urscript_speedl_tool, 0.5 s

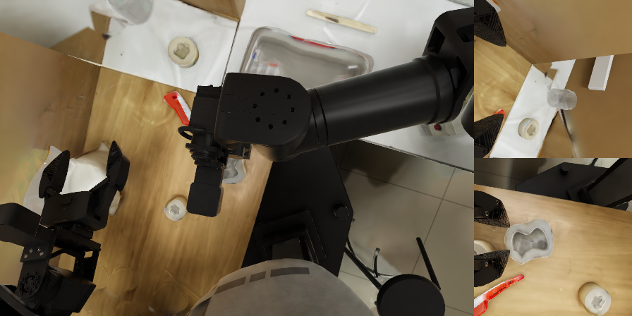R -90 627 -60, -4 97 -26, -99 0 15, 32. L -333 502 -34, -16 60 78, 98 1 19, 92. Camera 700, -12 99 -11, 99 12 0

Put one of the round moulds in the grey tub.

speedl(in_tool([0.022, -0.014, 0.005, 0.03, -0.21, -0.19]), a=5) # right
rq_move(170) # right
speedl(in_tool([0.000, 0.000, 0.000, 0.00, 0.00, 0.00]), a=5) # left
rq_move(0) # left
